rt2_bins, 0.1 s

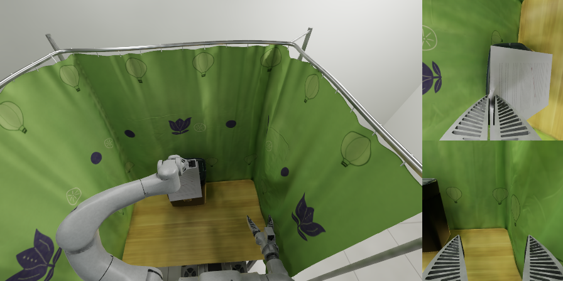R 352 -269 341, 93 -3 -38, -3 -100 0, 119. L 563 172 613, 63 6 -78, -77 -8 -63, 8. Camera -51 27 1428, 69 -4 -72, -6 -100 -1

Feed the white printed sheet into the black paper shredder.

0 128 128 128 128 128 128 2 139 128 136 128 121 126 255
